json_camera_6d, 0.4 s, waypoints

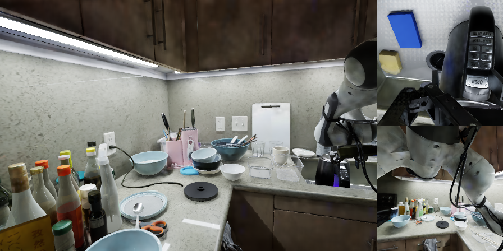R 757 197 871, 37 83 42, -89 18 42, 67. Camera 419, -4 -99 -15
{"arm": {"position": [0.757, 0.197, 0.871], "rotation": [-0.269, 0.529, -0.805, -0.891, 0.181, 0.416], "gripper": 0.067}}

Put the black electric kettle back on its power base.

{"arm": {"position": [0.740, 0.168, 0.860], "rotation": [-0.281, 0.506, -0.816, -0.935, 0.047, 0.352], "gripper": 0.066}}
